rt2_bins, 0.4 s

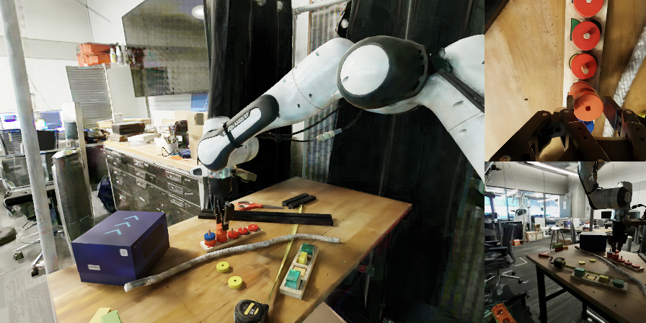R 704 2 69, 0 0 -100, -97 23 0, 35. Camera 93 461 471, 71 -65 -25, -68 -73 -5

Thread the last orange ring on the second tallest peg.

0 128 128 125 128 128 128 254
